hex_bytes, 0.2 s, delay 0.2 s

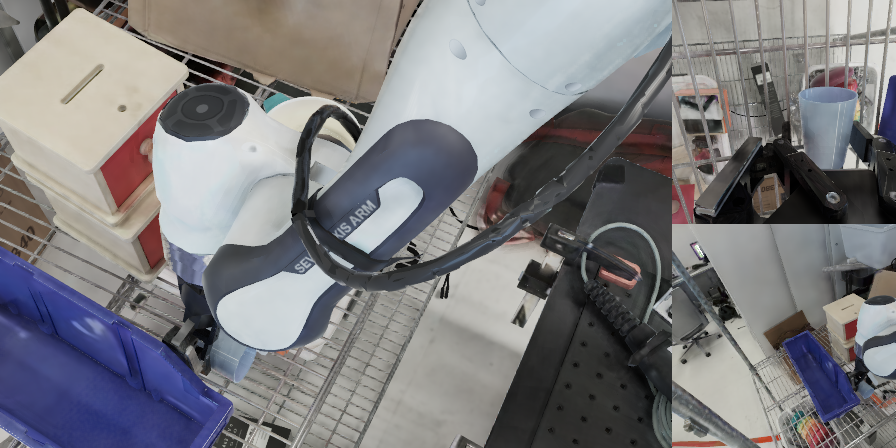R -128 849 339, -8 98 -16, -49 -18 -85, 60. Camera 864, 0 87 50, 100 0 0

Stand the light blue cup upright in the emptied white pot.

80685164C800800800525
